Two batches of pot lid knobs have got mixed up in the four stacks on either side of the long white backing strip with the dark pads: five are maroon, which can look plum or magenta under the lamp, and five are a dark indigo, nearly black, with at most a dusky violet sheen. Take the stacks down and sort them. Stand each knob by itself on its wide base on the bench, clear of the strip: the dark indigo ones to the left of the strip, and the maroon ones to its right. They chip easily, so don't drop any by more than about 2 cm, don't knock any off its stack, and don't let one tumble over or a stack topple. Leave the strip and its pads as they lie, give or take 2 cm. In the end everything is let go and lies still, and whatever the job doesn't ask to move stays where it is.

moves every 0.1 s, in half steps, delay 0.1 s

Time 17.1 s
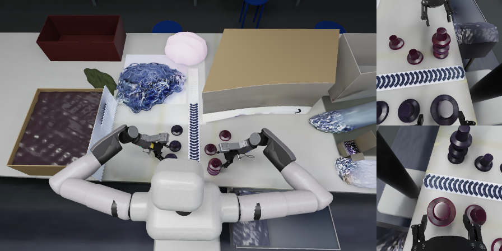C563 R539793348440580490484500599070e620726287 L468792356560580494489500401070e372729302

R493504489e500490504 L497510488
R495502494e500490502 L499506492
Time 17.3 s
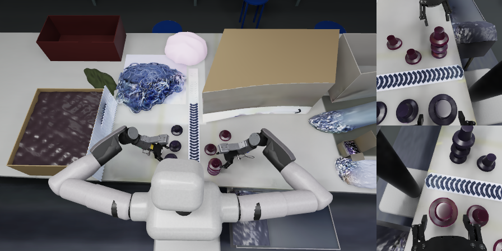C563 R538794347440579489483501599070e620726288 L468793355560580494489500401070e371728302

L500502496
hold
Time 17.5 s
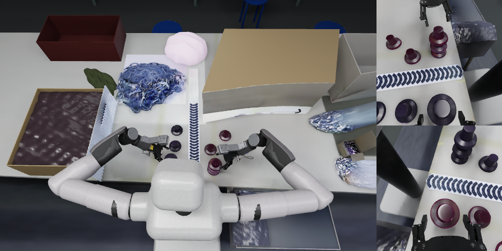C563 R538793347440580489483500598070e620725288 L468793355560580494489500401070e371728302

hold
hold
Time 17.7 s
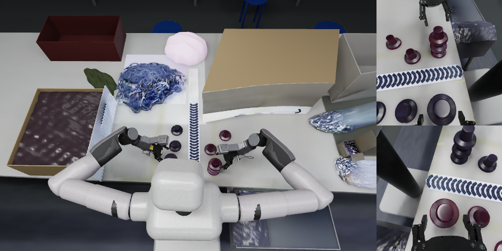C563 R538793347440580489483500598070e620725288 L468793355560580494489500401070e371729302

R488518499 L516520495
R474538496 L529538491
R471544493498498500491 L531544485498504500491
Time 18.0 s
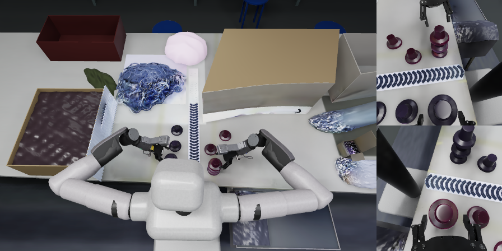C563 R536797347441580490483499599070e619727289 L471797355560580494489501401070e372730303

R479540492498498500491 L523540488498502500491
R490526497500500500480 L512526497498500500479
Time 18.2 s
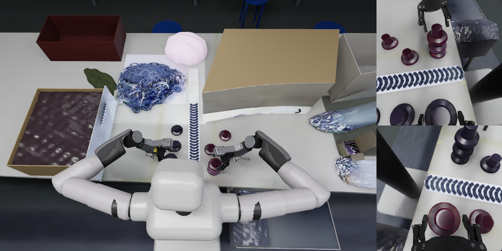C563 R533800347441580490482500598063e619728290 L473800354560580494488501401062e373732304

R496514496500500500484 L504514498498500500484
R500504498500500500471 L500506502500500500471
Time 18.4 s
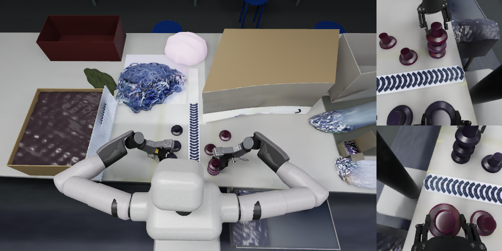C563 R533802347441580490482500598049e619729291 L473802353560580493488500401048e373732305

R500502498498500500478 L500504500500500500478
R508484501498500500486 L490484501500500500486
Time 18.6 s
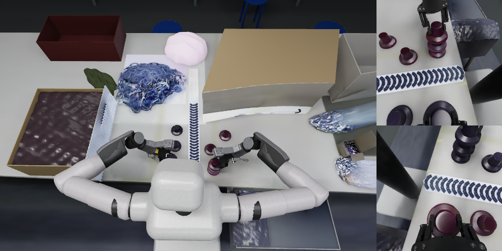C563 R533802347441580490482500598042e619729291 L473802353560580493488500401041e373732305

R516468502500500500487 L482466500500500500486
R535462513502502500487 L464458503502502500486
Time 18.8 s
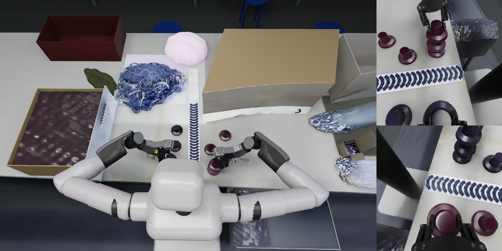C563 R535799346441580489482501598042e619728290 L472800353560580492488499401041e373731303

R549464513 L450462503
R562478518502504500490 L438474504
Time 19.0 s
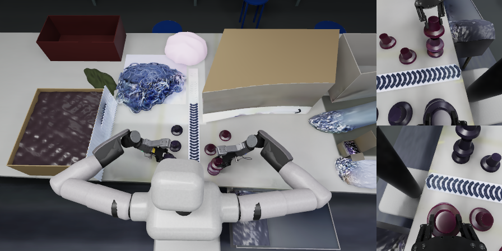C563 R539796347440579488482501598042e620726288 L467796352560580492487500401041e371728300

R566488518 L436484504500502500490
R566506514500506500490 L436504504
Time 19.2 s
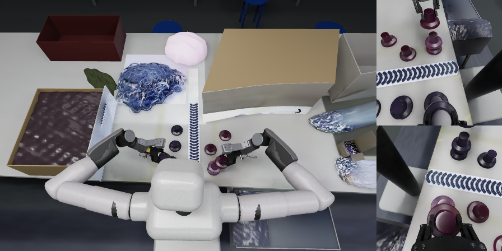C563 R545794349440579490483500598042e620724286 L461795352560580491485499401041e370726297

R562518516 L436518506
R555536511 L442536499
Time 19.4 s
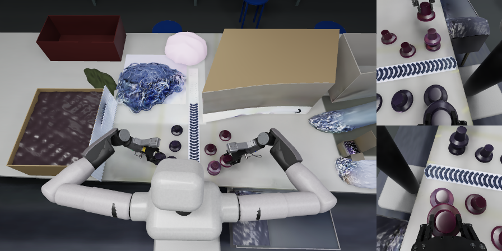C563 R551796350440579491484499599042e620723285 L455796353560580491485500401041e369724294

R549548507498504498490 L449548497500500500490
R537558505 L462556498
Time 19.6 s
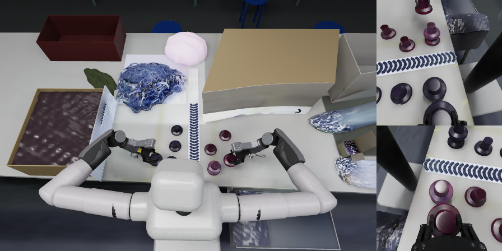C563 R557800352440580492485499599042e620723285 L450800352560579491485501401041e368724292

R528562503498504500490 L468562499498502500490
R516560500 L480560498
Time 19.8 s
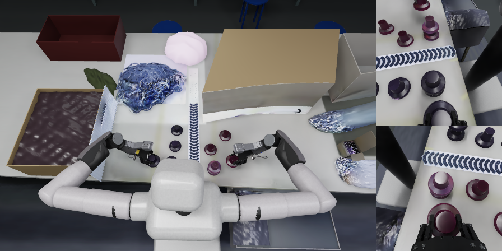C563 R560806352440580492487499599042e620725285 L447806352560580491484501401041e368725292

R510552499498504500490 L490552499
R506542499 L494542499
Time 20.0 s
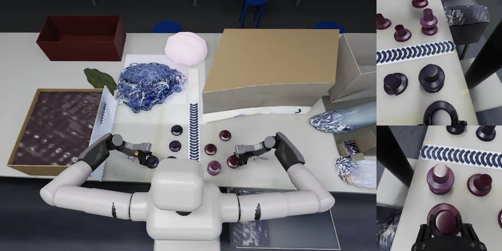C563 R561811352440580493488500599042e620726286 L445811352560580491484500401041e369726293

R504526498 L496524498
R500522498 L498520498
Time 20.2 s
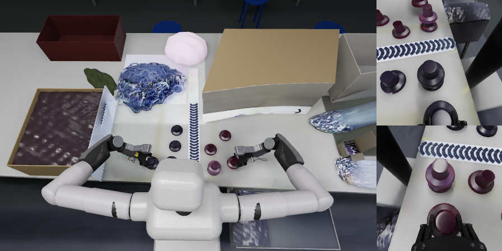C563 R562814352440580493488500599042e620727287 L445814352560580490484500401041e369727294

R500522500 L500520500
R500522498 L500522500500502500490
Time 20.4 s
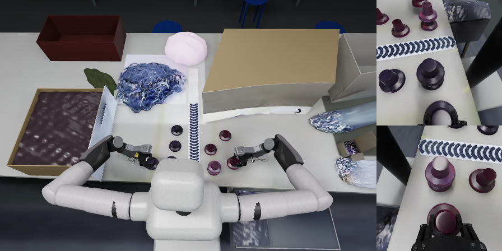C563 R562816352440580493488500599042e619728288 L445816352560580490484500401041e369728294

R500518498 L500518500
R498516498 L500516502
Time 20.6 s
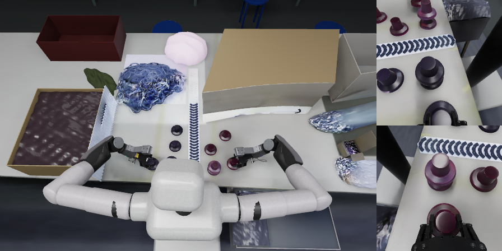C563 R562818352440580493488500599042e619728288 L445818352560580490483500401041e370728295

R498518500500502500490 L498516500
R500518500 L498516500
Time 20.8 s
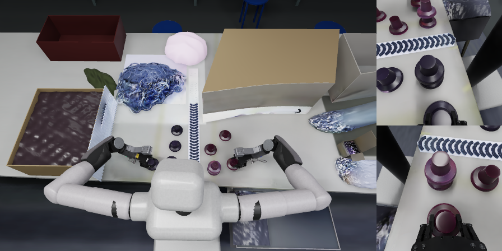C563 R562819353440580494489500599042e619729288 L445819352560580490483500401041e370729295

R500514498 L500514500
R500508498 L502508500
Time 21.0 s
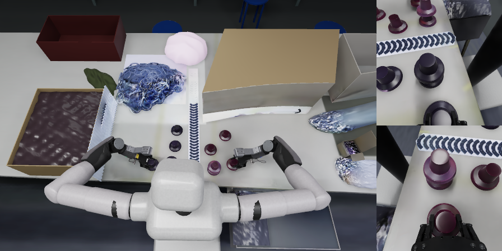C563 R562820353440580494489500599042e619729289 L444820352560580490483500401041e370729296

R498504498
hold
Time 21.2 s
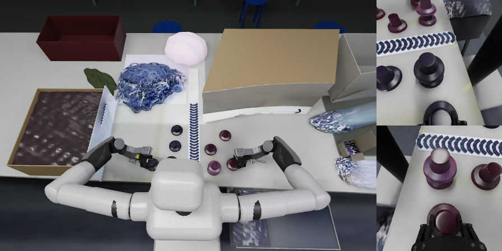C563 R562821352440580494489500599042e619730289 L445821352560580490483500401041e370730296

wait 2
R498512498 L500510502
R500520500 L500520502
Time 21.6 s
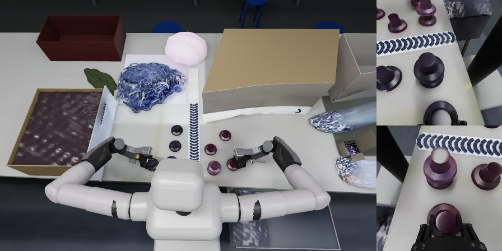C563 R562821353440580494489500599042e619730289 L445821352560580490483501401041e370730296

R500520498 L500522498
R500516500 L500516498
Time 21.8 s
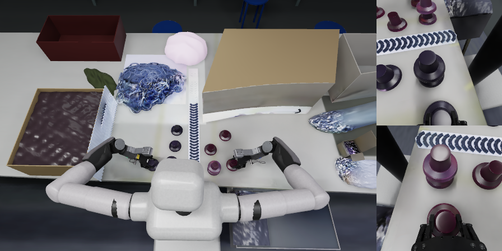C563 R562824352440580494489500599042e619731289 L445824352560580490483501401041e370731297

R498510500 L500510500
R498506500 L500504500
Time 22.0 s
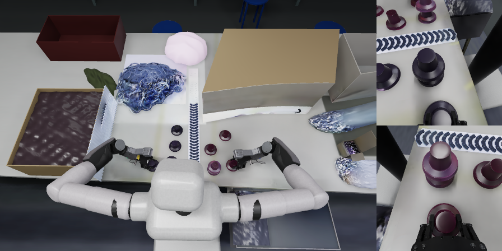C563 R562825352440580493489500599042e618731290 L445825352560580490483500401041e371731297

R500502500500500500516 L500502500500500500516
R500502498500500500516 L500502500500500500516
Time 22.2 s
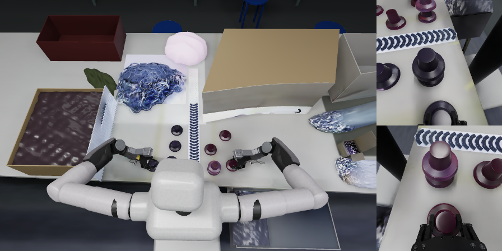C563 R562825352440580493489500599044e618731290 L445825352560579490483500401043e371731297

R494484497500500500527 L506482501500500500527
R485464495500498500517 L514464501500500500517
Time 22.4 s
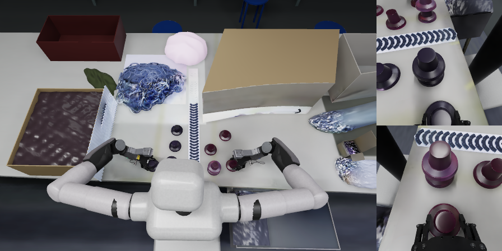C563 R561824352440579493489500599061e619731290 L445825352560580490483500401060e371731297

R472450497500498500510 L531448505500498500510
R457448496502496500500 L543446508
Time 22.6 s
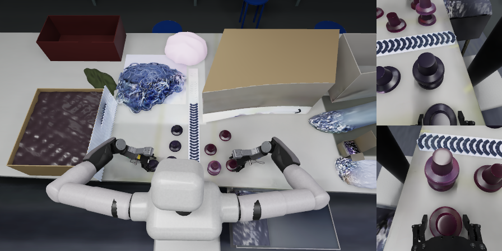C563 R559820351440580493489501599070e619729289 L447820352560580490484499401070e370730297

R449452491 L553448507
R445454491502496500500 L557452507502498500500
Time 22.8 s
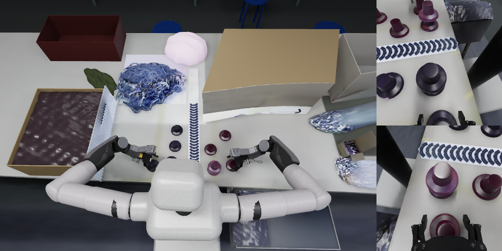C563 R554815350440580492487500599070e619728288 L452816352559580490485499401070e370730297

R443458489500494500500 L561454506
R441460490500494502500 L563456508502498498500
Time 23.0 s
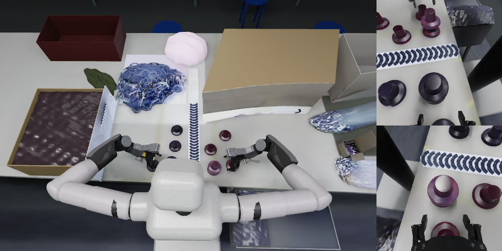C563 R548811349441580491486501599070e619728288 L458812353559580490486499401070e371730299

R453470492 L549466507
R468480497 L533478505
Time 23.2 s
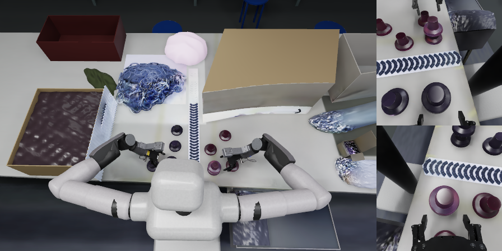C563 R543808348440579490484501599070e619728289 L463808353560580491486499401070e371731300

R480486498502498500500 L523484506
R482488500 L518486504
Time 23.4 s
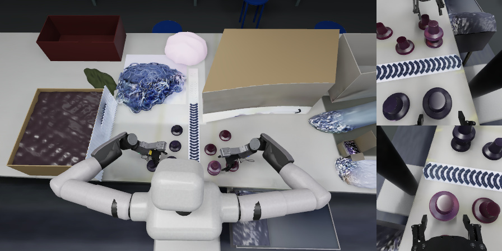C563 R541807348440579490484500599070e619728289 L465807353560580491486499401070e372731301

R486490499 L516486504502498500500
R486492499 L516488504
